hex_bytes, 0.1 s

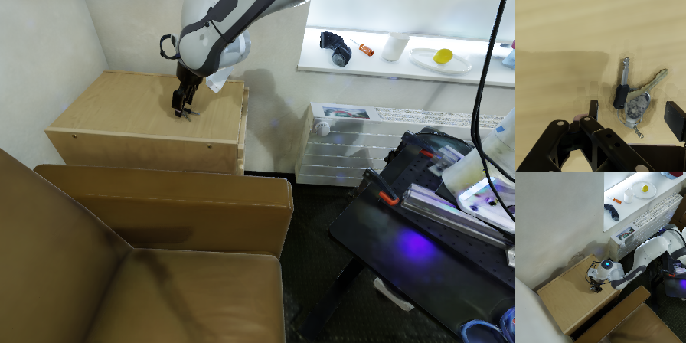R -203 459 688, -30 95 7, -23 0 -97, 66. Camera 449, 5 73 68, 100 -7 0

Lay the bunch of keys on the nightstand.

7F580677780080080034D
